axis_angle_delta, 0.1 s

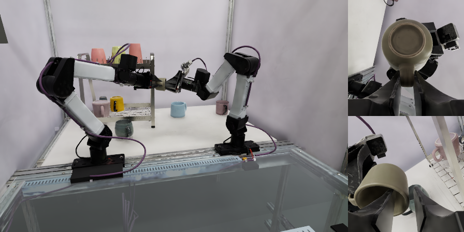R 281 -17 268, 38 89 24, 84 -22 -50, 27. L 224 24 286, 66 -70 -28, 25 -14 96, 15. Camera -824 188 469, 92 -22 -31, -23 -97 0

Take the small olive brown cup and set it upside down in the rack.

right position: -1.4 -1.8 -2.3; rotation: -0.68 0.51 0.53 5.0; gripper: 2.8
left position: 0.0 0.4 3.2; rotation: -0.71 -0.64 -0.28 6.2; gripper: 0.0
